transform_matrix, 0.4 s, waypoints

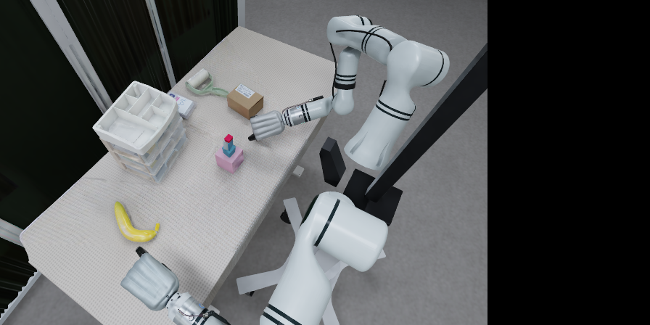R 352 -153 46, 27 -14 -95, 47 88 1, 28, tips -16 94 116, -34 120 141, -33 83 87, -45 85 69, -60 80 59. L 303 403 181, 50 -31 -81, 85 1 53, 37, tips -11 93 120, 6 125 147, 14 81 85, 30 86 76, 47 83 69. Camera 31 413 915, 29 -42 -86, -83 -56 0
right matrix: -0.838 0.472 0.272 0.352 0.452 0.881 -0.138 -0.153 -0.304 0.007 -0.953 0.046; gripper: 0.028; thumb: -0.016 0.094 0.116; index: -0.034 0.120 0.141; middle: -0.033 0.083 0.087; ring: -0.045 0.085 0.069; little: -0.060 0.080 0.059
left matrix: 0.157 0.850 0.504 0.303 0.952 0.005 -0.305 0.403 -0.262 0.527 -0.808 0.181; gripper: 0.037; thumb: -0.011 0.093 0.120; index: 0.006 0.125 0.147; middle: 0.014 0.081 0.085; ring: 0.030 0.086 0.076; little: 0.047 0.083 0.069

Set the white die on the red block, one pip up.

right matrix: -0.882 0.463 -0.089 0.356 0.461 0.886 0.048 -0.167 0.101 0.002 -0.995 0.058; gripper: 0.035; thumb: -0.016 0.094 0.115; index: -0.034 0.119 0.141
left matrix: 0.156 0.850 0.503 0.303 0.952 0.005 -0.305 0.402 -0.262 0.527 -0.809 0.181; gripper: 0.043; index: 0.006 0.124 0.147
